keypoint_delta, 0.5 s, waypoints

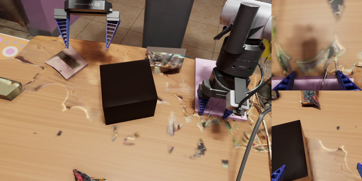R -116 356 419, -1 61 -79, -100 1 2, 103. L 247 505 302, -7 94 -33, -98 0 19, 62. Camera 519, 3 79 61, 100 -4 0

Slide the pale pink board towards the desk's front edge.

R500500500500500500500500500 L519499516491503539463502491
